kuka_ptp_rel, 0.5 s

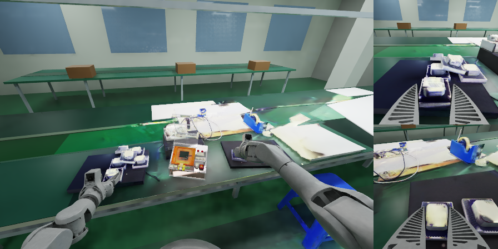R joints -40 -25 -27 -67 52 -34 -28, 630 -310 57, 75 -13 -65, -18 -98 -1, 53. L joints 96 32 -4 -110 -38 16 19, 415 413 79, 89 17 -42, 19 -98 0, 78. Base. Camera -117 26 685, 87 0 -50, 0 -100 1

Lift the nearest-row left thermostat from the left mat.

R: PTP_REL {A1 -1.66, A2 -1.57, A3 1.85, A4 -7.20, A5 2.33, A6 -3.84, A7 -3.68}
R: GRIP(86.6)
L: PTP_REL {A1 -5.39, A2 -0.45, A3 2.44, A4 6.75, A5 1.05, A6 -1.15, A7 -1.93}
